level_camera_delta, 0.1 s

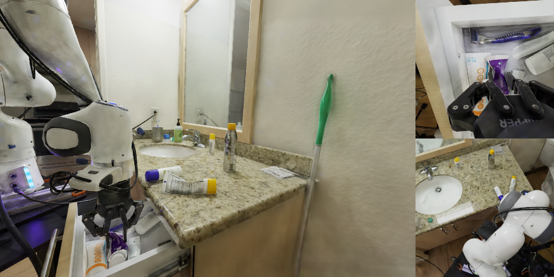R -223 331 393, 0 100 0, 84 0 55, 31. Camera 229, 1 15 99, 100 -4 0

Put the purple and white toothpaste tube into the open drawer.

R499459500500500500504
